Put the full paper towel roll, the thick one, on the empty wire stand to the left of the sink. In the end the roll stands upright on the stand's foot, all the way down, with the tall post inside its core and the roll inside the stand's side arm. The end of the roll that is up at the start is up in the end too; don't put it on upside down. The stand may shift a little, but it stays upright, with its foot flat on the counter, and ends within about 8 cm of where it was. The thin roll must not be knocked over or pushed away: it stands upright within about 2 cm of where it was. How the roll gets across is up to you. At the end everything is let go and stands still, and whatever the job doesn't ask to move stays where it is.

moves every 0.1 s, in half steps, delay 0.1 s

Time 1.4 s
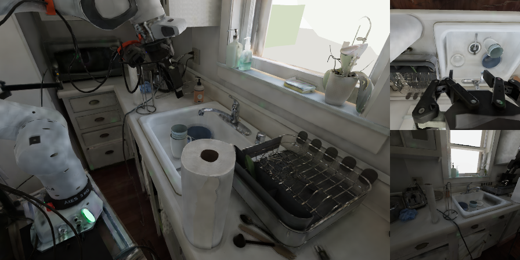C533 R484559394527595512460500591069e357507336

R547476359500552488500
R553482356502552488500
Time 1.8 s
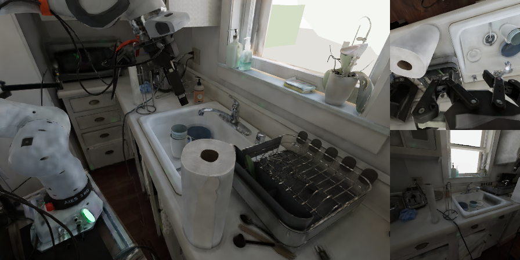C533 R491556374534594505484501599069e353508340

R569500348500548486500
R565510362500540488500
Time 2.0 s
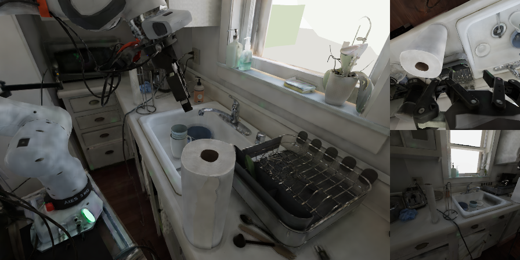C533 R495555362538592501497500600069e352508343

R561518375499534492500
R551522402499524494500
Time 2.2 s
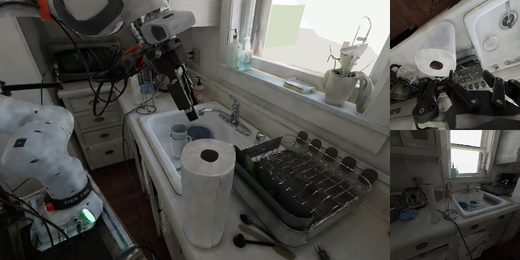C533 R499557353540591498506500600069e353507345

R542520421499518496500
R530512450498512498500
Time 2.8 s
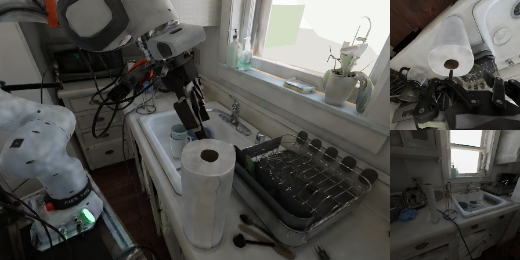C533 R503560345541591496512499599069e357505346

R510492487
R508494489
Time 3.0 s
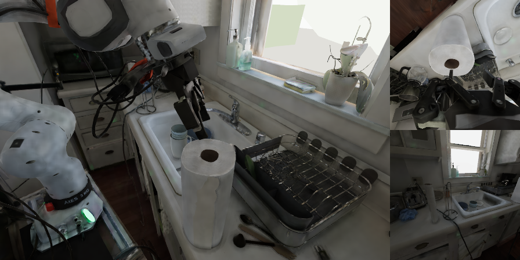C533 R504560344541591495512500599069e357505346

R505496491
R505498495
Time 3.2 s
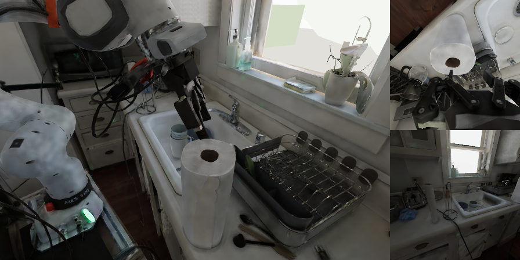C533 R504559343542591494513500599069e357505346

R503500496
hold
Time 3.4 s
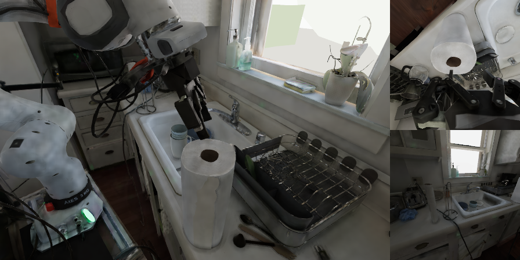C533 R504559343542591494513501599069e357504347

hold
hold
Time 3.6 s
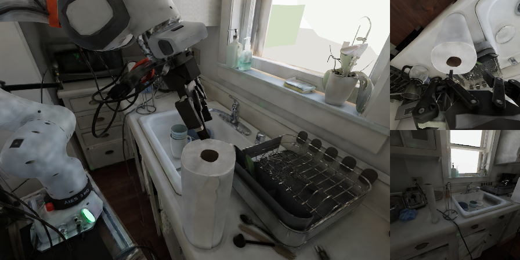C533 R505559343542591494513501599069e358504347

hold
R505518507
R510536512
R512554514
R512566514
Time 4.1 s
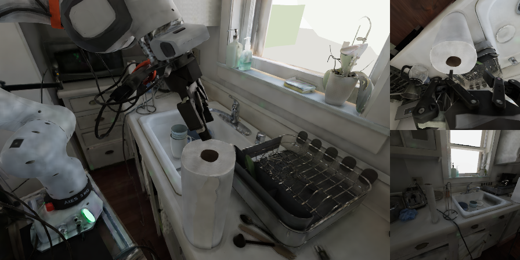C533 R506562344542591494513501599069e359503347

R506554511
R503548507
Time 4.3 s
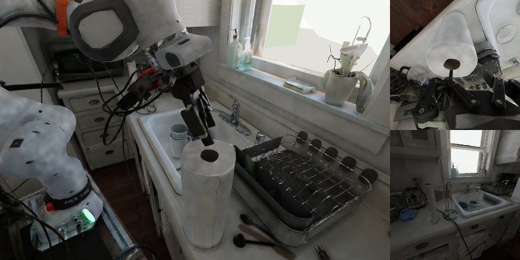C533 R507566344542591494513501599069e361503347

R501540504
R500538502
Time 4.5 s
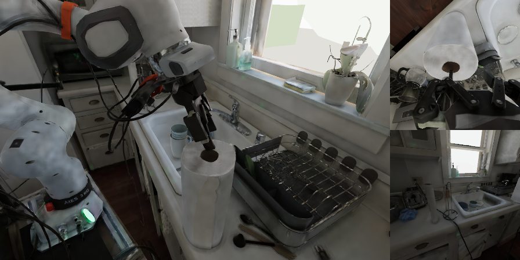C533 R508569344541591494513501599069e362502347

R497534504
R497532504
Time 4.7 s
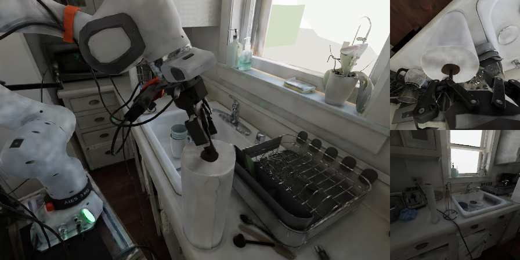C533 R509571344541591494513501599069e363502347

R497528504
R498526502
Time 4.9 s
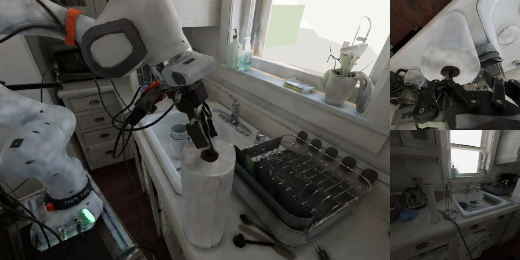C533 R509572344542591494513501599069e363501347

R496524501
R496524501
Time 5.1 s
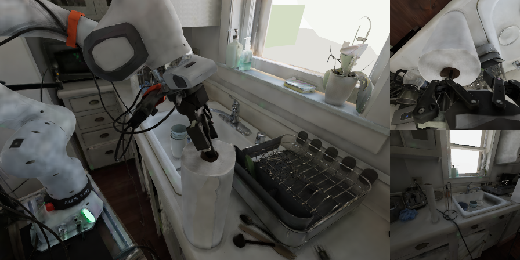C533 R509573344542591494513501599069e364501347

R496520501502500498460
R493516503502500498460
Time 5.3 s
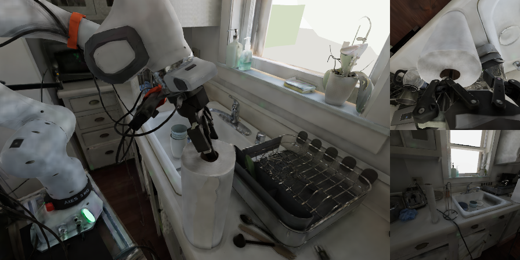C533 R509574344542591494513501599066e364501348

R493512503502500500460
R492510503500500500460
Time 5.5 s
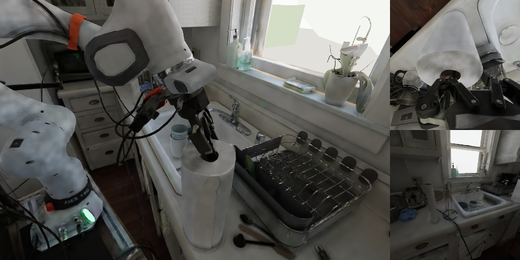C533 R510575344542591494513500599046e364501347

R491508505500500500460
R491508505500500500460
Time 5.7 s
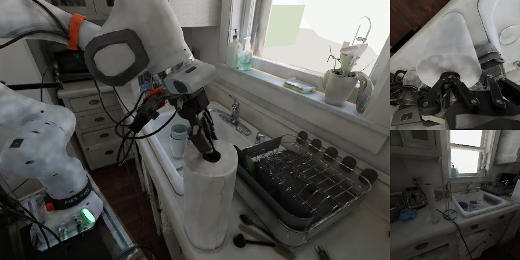C533 R510575344542591494513500599046e364501347

R491508505500500500460
R491508505
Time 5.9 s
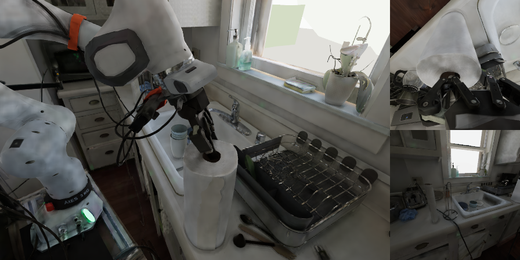C533 R510575344542591494513500599046e364501347

R491508505
R491508505
R493510505
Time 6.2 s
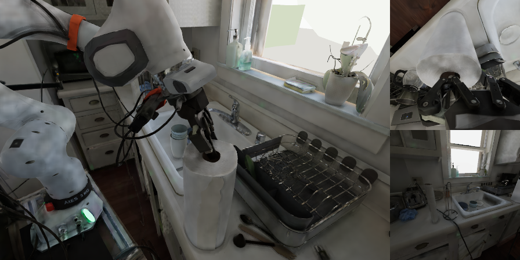C533 R509575344542590494513500599046e364501347

R493510503
R495510503
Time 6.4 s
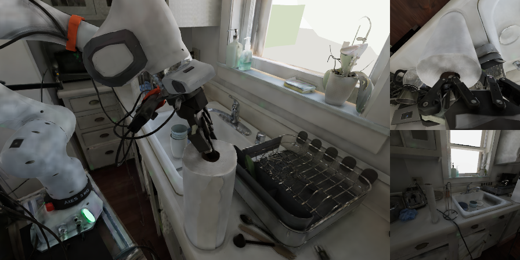C533 R509575344543590494513501599046e363501347

R495510503
R498510502
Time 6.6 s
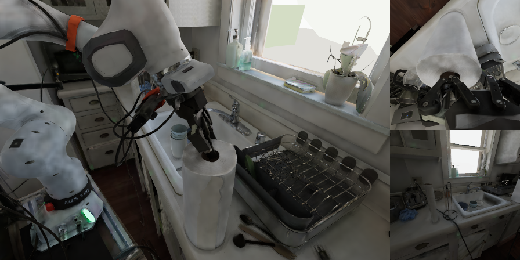C533 R509575344543590494513501599046e363501347

R498510502
R498510502
R498510502
R498510502
R498510502
R498510502
R498510502
R498510502
R498510502
R495496503
R495480505
R495448509502498502490
R492416515
R488368527502494502490
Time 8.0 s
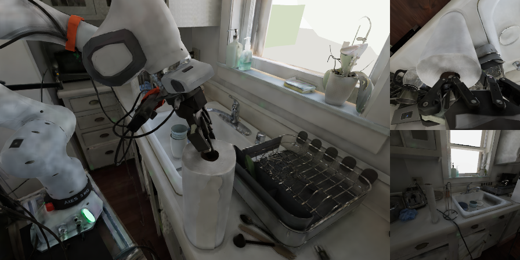C533 R508574345542591493513501599046e362502348

R488326539504490501490
R483306558504486499490
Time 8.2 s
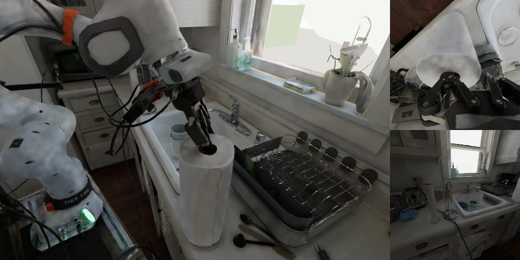C533 R507566346542591493512502599046e360503347

R479302572506482499490
R471314587506476501490
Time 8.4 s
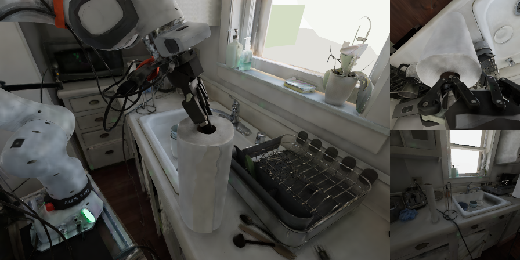C533 R505553350543590494510502599046e358504346

R466326598506472501490
R460340609506468501490
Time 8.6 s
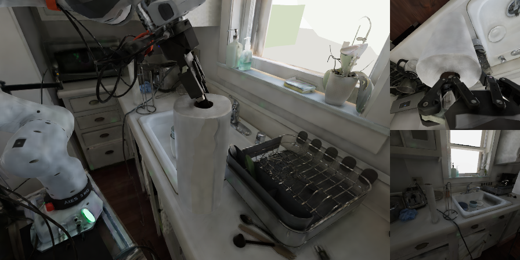C533 R503542357543590496506501600046e357505345

R454350619504466501490
R449362630504464501490
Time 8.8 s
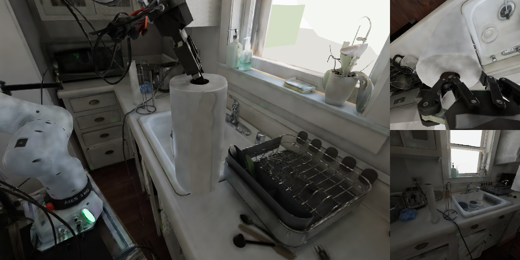C533 R500534365544590499500501600046e356505344

R444370637504462503490
R439384643506458503490
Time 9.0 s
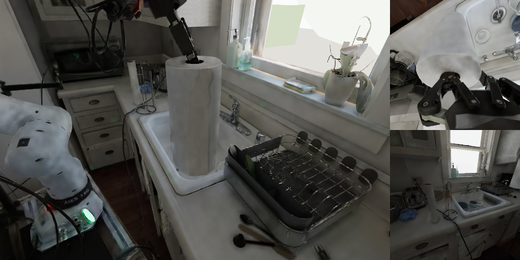C533 R496526374544590502493501600046e356505343

R436392646506458503490
R436402650506456501490
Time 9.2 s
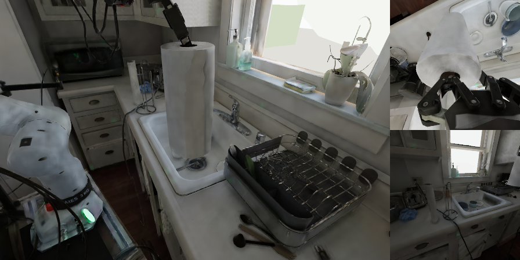C533 R492521385544589507484500599046e357505342

R433410652504456501490
R433416656504456501490
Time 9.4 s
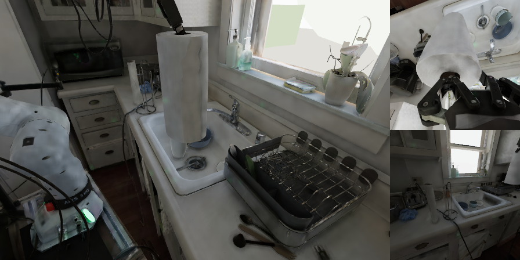C533 R487516395544589511476500597046e358505342

R433420658504456503490
R432424660504456503490
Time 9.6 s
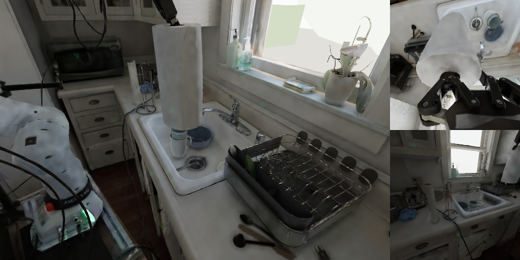C533 R482513406544589515468500595046e359505341

R432426660504454503490
R432430662504454503490
